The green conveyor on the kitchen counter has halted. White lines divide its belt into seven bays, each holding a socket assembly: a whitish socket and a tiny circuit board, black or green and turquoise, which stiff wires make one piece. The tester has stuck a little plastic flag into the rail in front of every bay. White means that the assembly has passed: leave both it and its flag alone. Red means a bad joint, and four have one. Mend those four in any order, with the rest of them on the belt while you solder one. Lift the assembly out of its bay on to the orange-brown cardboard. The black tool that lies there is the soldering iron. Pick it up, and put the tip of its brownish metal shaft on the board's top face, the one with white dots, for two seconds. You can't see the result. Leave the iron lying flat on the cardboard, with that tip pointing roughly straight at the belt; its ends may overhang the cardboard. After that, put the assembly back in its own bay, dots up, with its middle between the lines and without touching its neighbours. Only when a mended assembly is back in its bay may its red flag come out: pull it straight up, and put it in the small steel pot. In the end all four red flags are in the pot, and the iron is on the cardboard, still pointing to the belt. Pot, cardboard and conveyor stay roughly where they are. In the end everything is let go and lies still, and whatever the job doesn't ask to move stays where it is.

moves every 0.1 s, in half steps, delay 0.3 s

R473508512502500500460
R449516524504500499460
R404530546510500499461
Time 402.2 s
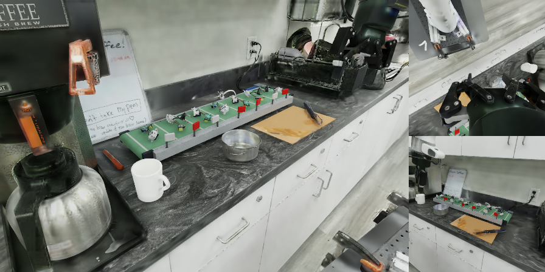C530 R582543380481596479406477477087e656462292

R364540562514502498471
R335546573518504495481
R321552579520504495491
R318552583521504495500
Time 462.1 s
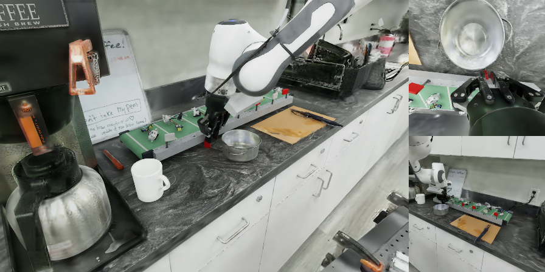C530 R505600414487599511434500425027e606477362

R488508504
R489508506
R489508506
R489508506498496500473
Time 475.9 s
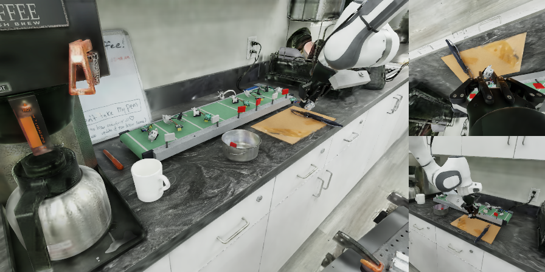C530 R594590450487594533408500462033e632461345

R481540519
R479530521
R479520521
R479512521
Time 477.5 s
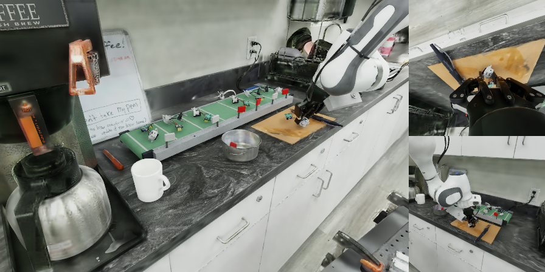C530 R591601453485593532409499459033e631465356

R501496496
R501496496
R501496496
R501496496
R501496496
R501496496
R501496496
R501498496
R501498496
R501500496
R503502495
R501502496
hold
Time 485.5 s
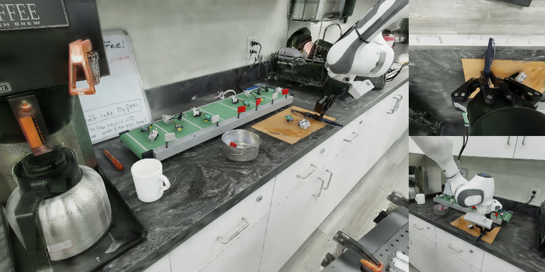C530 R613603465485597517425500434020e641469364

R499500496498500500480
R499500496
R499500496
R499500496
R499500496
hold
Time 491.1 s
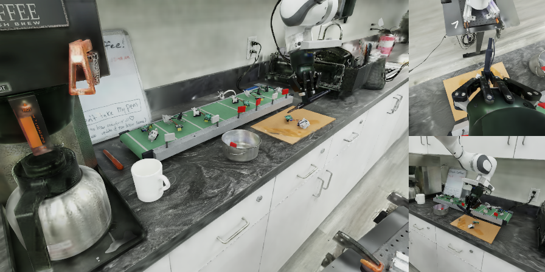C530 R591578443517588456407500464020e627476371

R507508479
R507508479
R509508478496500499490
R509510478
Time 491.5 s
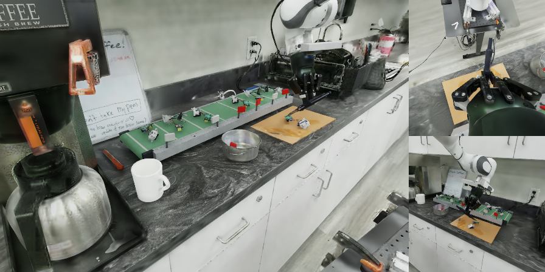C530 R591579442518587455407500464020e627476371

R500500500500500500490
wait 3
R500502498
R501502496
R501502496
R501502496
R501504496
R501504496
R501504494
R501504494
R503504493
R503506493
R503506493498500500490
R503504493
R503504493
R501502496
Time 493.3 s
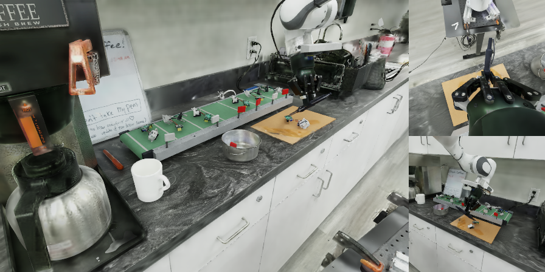C530 R591580441518587454407500464020e627476371

R501500496
hold
R502498498
hold
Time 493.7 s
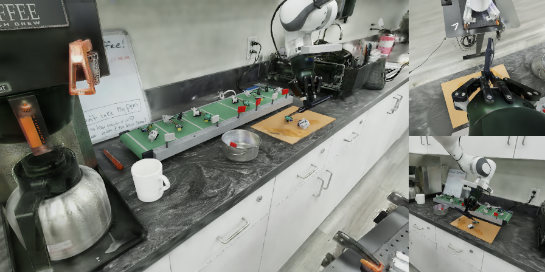C530 R591580440518587454407500464020e627476371

R502498498
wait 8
R496474499
R496448499
R518434514513492506490
R539428529528482512490
R562464550543474520490
R580504561554468526490
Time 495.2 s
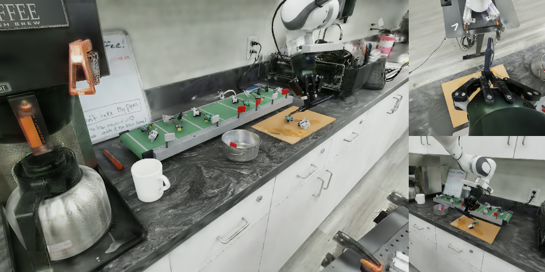C530 R592576442517589457407500463020e628473367

R591544568557466528490
R591568570557464530490
R579598567553466533490
R564616565549468533490
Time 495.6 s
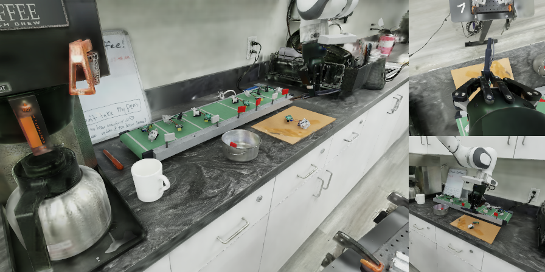C530 R603576454508599485413499450020e633467359

R537618545536474525490
R514612528522480515490
R491588520511486508490
R476566518505490505490
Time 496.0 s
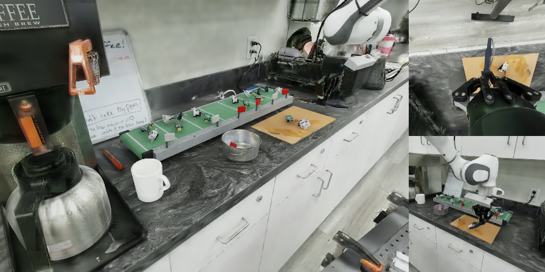C530 R614590462494600507420499440020e637466357

R474538518503492504490
R477518520503494504490
R479506519502494502490
R479502519502494502490
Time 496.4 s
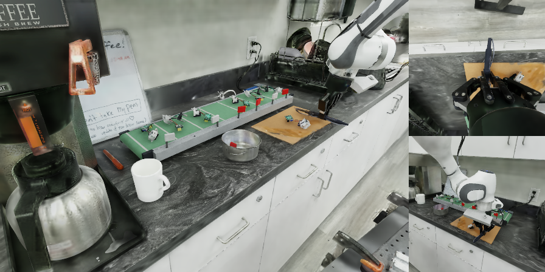C530 R616602462491599511422499437020e639468362

R478502517502494502490
R478502517502494502490
R480502515
R484504514
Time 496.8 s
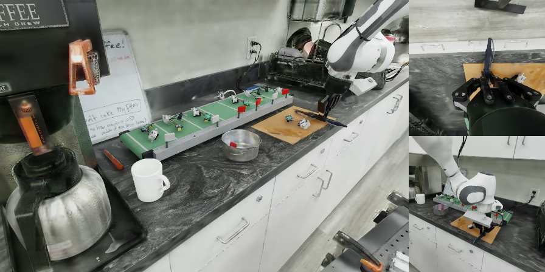C530 R616602462490599511422500437020e639469363

R492504511
R497504508
R501502504
hold
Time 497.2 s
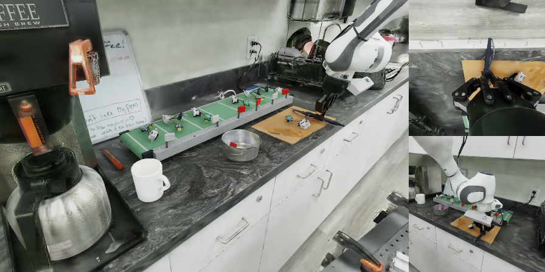C530 R613603464490599512424500435020e639469364

hold
R501498496
R501498496
R501498496
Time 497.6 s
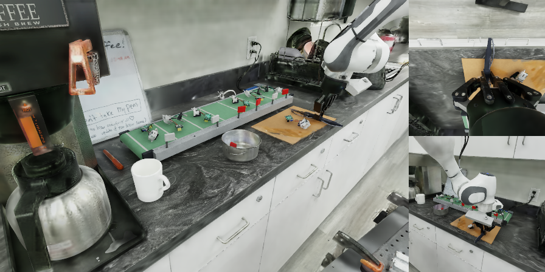C530 R613603464489599512424500435020e639470365

R501498496
R501498496
R501498496
R501498496
R501498496
R501498496
R501498496
R501498496
R501498496
R501498496500500500526
R501498496500500500526
R501496496500500500526
R499498496500500500517
R499498496498500500508
hold
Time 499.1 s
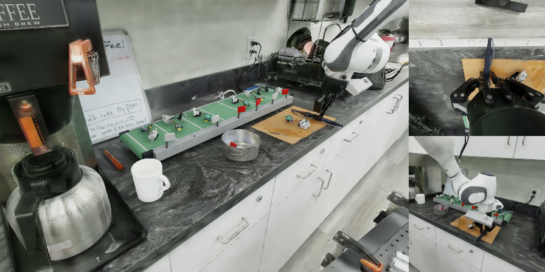C530 R613603464489599512424500436038e639470364

R500472498
R502442500
R469416480507512505509
R436398463516526512509
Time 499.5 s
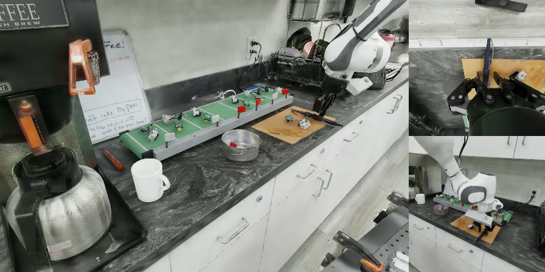C530 R613602464489599512423499436046e639469363

R406428439522536515507
R394460425528544514500
R411492428524538511500
R429510440517530508500
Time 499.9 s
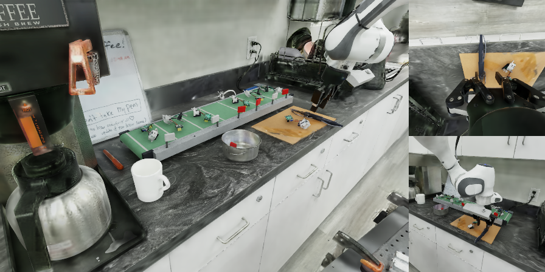C530 R606590462485597518419498442055e637465355

R463508465511520506500
R484502490507512503500
R497496505504508501500
R497494510504506501500
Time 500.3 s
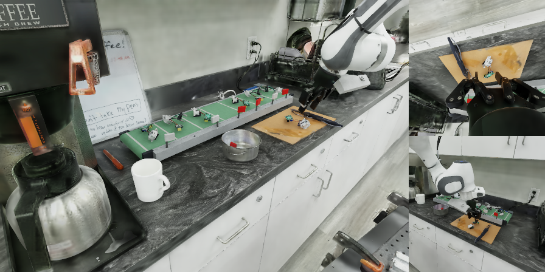C530 R593590451484594529411499454055e633461347

R497494510504506501500
R497494510502506502500
R497498508
R497498507
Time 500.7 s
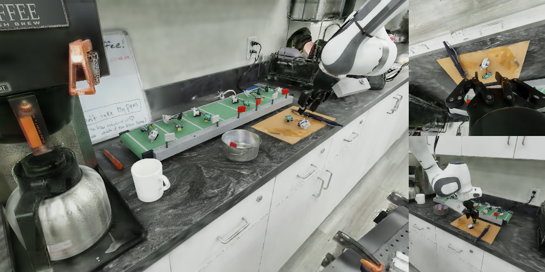C530 R593590451484594531410499456055e632461346

R497498505
R497500505
R496500503
R496500503
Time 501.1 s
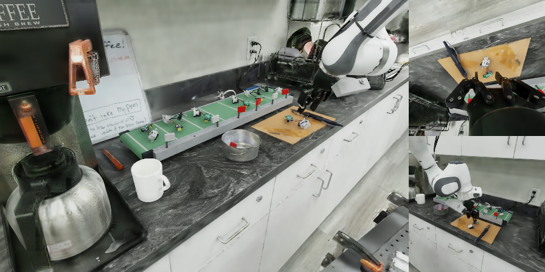C530 R593590451484594532409499458055e632461346

R497500505
R499500504
hold
hold
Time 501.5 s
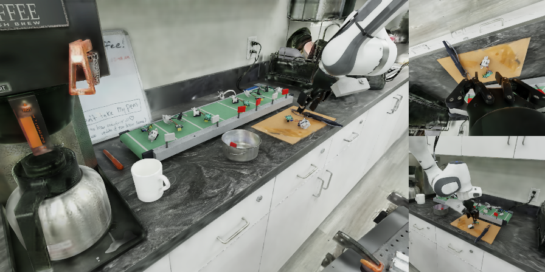C530 R593589451484593532410499457055e632461346

hold
hold
hold
hold
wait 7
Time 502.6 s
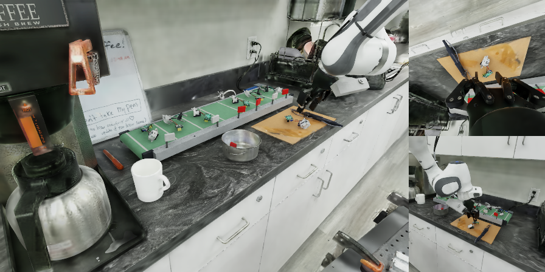C530 R593590452484593532409499458055e632461346

hold
R500518498
R500536498
R500558500500498498500
R498572502
R495568505
R493560505
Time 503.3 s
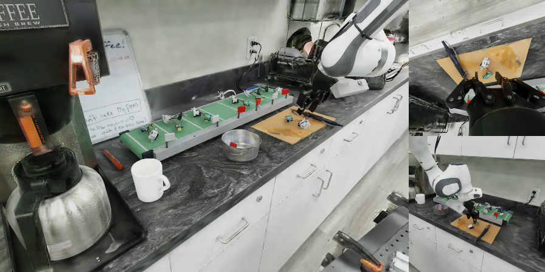C530 R593594451485594530410500456055e632463350

R493536507
R493516509505502503500
R493502509507502503500
R495494507507502503500
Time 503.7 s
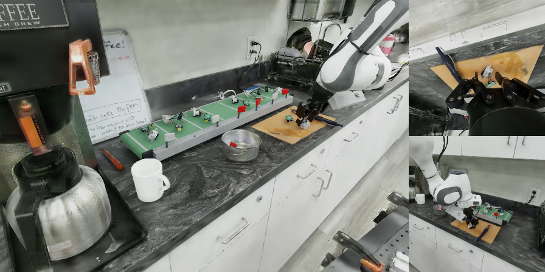C530 R594603451485595529410499456055e632465356

R495494505506502501500
R496496503
R496498501504502501460
R498500498502500502460
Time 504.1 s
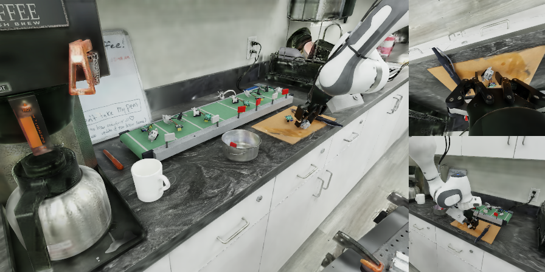C530 R593603452485594531410500456055e631466357

R501502496500500500460
R501502496500500500460
R501500496500500500467
R501500496500500500468
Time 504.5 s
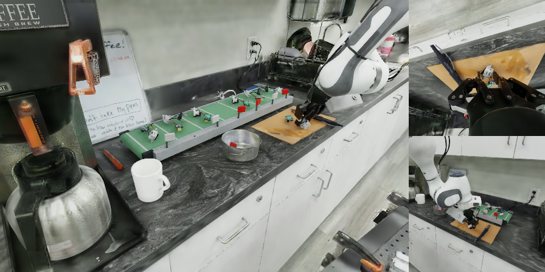C530 R593603452484593532410500456033e631466357

R501500496498500500468
R501500496
R501500496
R501500496
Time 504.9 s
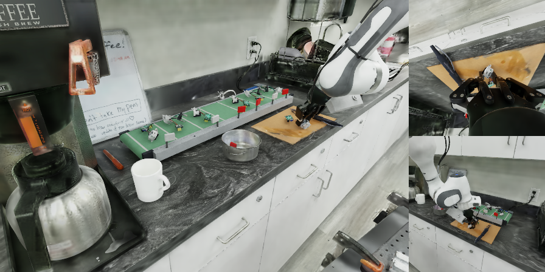C530 R593603452484593532410500456033e631466357

R501500496
R501500496
R501500496
hold
hold
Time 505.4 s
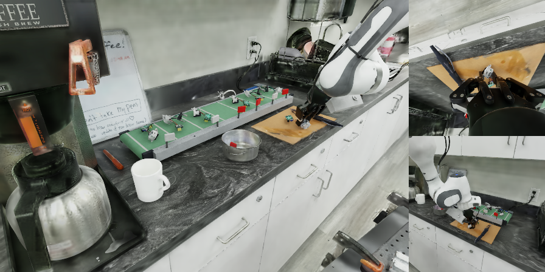C530 R593603452484593532410499457033e631466357

hold
hold
R502474498
R502448498
R498400500
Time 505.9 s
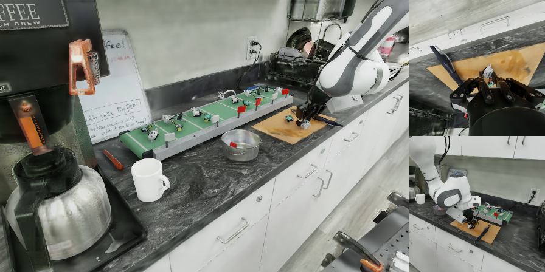C530 R593603452484593532410499457033e632465356

R495358507
R464336515506498499490
R434330520508496499490
R389374526506496501490
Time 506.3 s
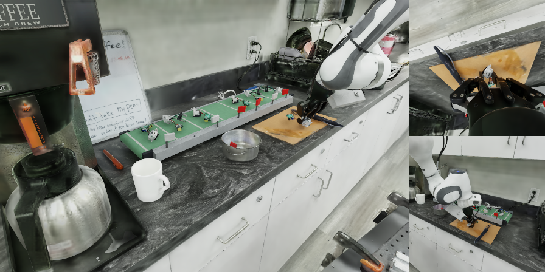C530 R592596451484594529410498457033e632463350

R355420531
R334462538
R325488546503500504490
R318502555
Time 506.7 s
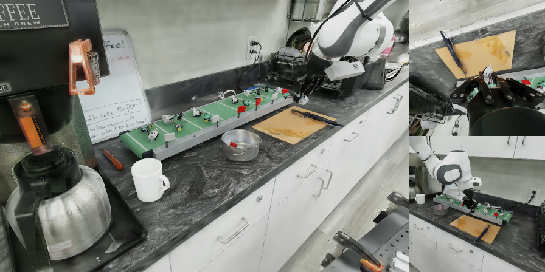C530 R580575451485594530411500455033e630459341

R315506563503500504490
R314506568503500504490
R314506570
R322520568503500504490
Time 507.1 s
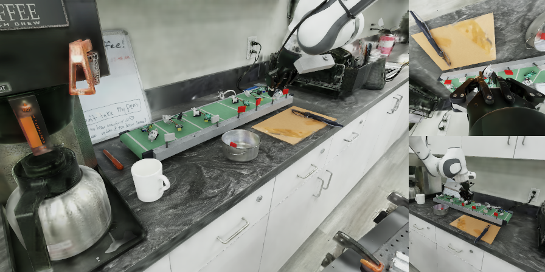C530 R553573453484594530412501453033e625463349

R328536568
R373568561
R413592553
R452594547
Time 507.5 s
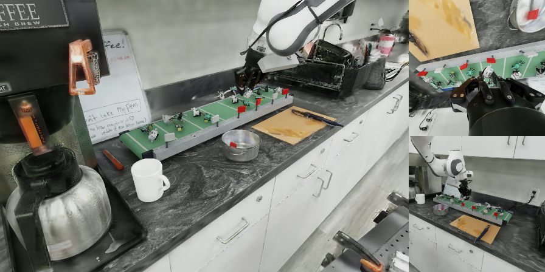C530 R531574457483594530412500452033e618470359

R472580543504502501490
R477554538507502503490
R479534533509502505490
R476516528509500505490
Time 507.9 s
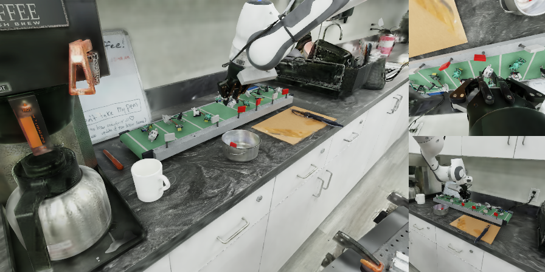C530 R523588459485595527412500452033e611478367

R477506526509500505490
R477502524509500505490
R479502523509500505490
R479502523509500505490
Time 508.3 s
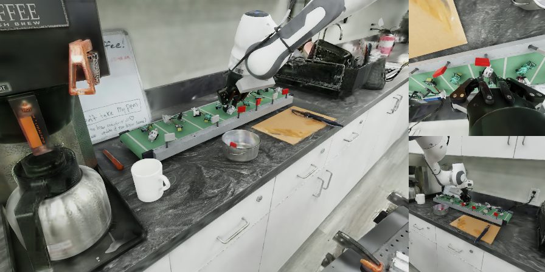C530 R523591460485595527412499453033e610481370

R483504519507500503490
R488504514
R493504509
R497500505
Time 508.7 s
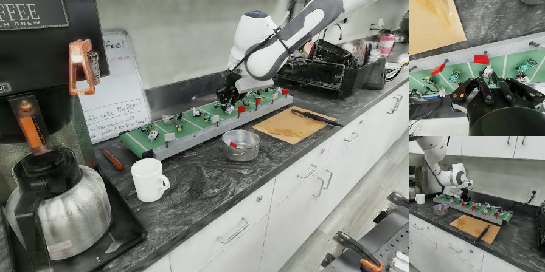C530 R521591462483594530412499452033e609482370

hold
hold
R504498497
R504498497
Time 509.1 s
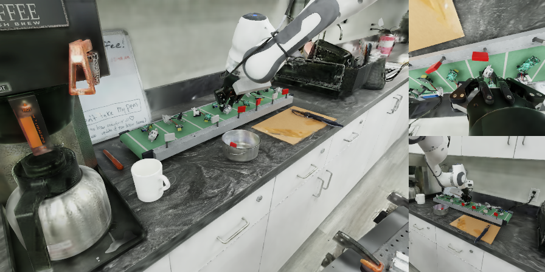C530 R520592464483594531412499452033e608483371

R504500497
R504500497
R504500497
R504500497
R504500497
R504500497
R504500497
R503500495
R503498495
R503500495
R503498495
R504498497
R502498498
R502498498
R502496498500500500523
R502496498500500500523
R502496498500500500523
R502498498500500500515
